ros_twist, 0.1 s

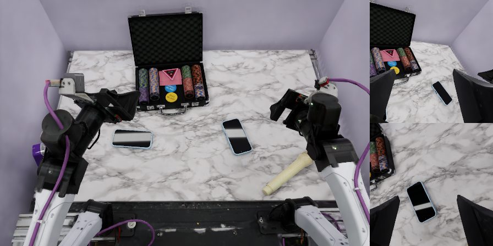R 286 -278 239, 89 -1 -46, -18 -93 -32, 87. L 258 195 382, 91 -41 5, -38 -79 48, 87. Camera -162 45 954, 50 -1 -87, -2 -100 0

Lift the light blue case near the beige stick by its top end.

right_twist: {linear: {x: -0.009, y: 0.055, z: -0.099}, angular: {x: -0.17, y: 0.06, z: 0.29}}
right_gripper: {position: 0.087}
left_twist: {linear: {x: 0.000, y: 0.000, z: 0.000}, angular: {x: 0.00, y: 0.00, z: 0.00}}
left_gripper: {position: 0.087}
